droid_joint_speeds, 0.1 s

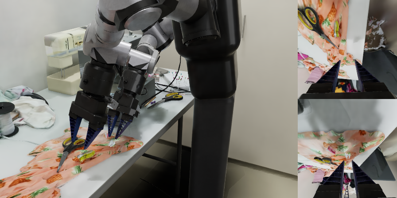R joints -65 -15 82 -97 146 -52 -63, 260 205 44, 17 51 -84, -97 23 -6, 26. L joints -81 100 -104 -136 53 61 128, 281 393 121, 21 22 -95, -93 34 -13, 49. Camera -129 1082 586, 26 -88 -39, -96 -28 0

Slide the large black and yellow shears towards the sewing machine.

[0.26, -0.71, 0.10, -1.14, 0.57, -0.12, 0.17, 0.54, 0.00, 0.00, 0.00, 0.00, 0.00, 0.00, 0.00, 0.51]
